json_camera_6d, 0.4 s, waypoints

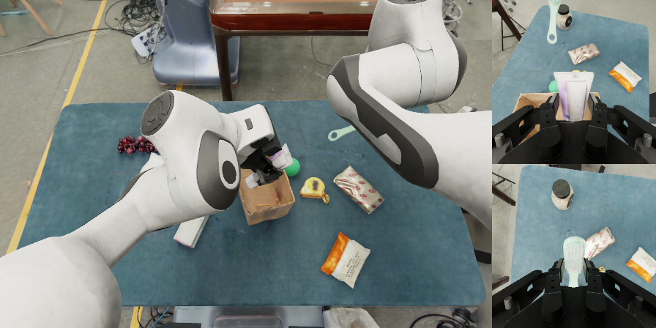R 313 -120 661, 26 37 89, 10 91 -41, 30. L 64 -5 620, 56 20 80, 27 88 -40, 44. Camera 859, -1 -41 -91
{"right": {"position": [0.313, -0.120, 0.661], "rotation": [0.961, -0.193, -0.196, 0.100, 0.909, -0.406], "gripper": 0.030}, "left": {"position": [0.064, -0.005, 0.620], "rotation": [0.784, -0.439, -0.440, 0.266, 0.877, -0.400], "gripper": 0.044}}

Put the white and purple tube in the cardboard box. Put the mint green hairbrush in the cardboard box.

{"right": {"position": [0.313, -0.120, 0.661], "rotation": [0.961, -0.194, -0.196, 0.100, 0.909, -0.406], "gripper": 0.000}, "left": {"position": [0.065, 0.040, 0.721], "rotation": [0.784, -0.438, -0.440, 0.265, 0.877, -0.401], "gripper": 0.005}}
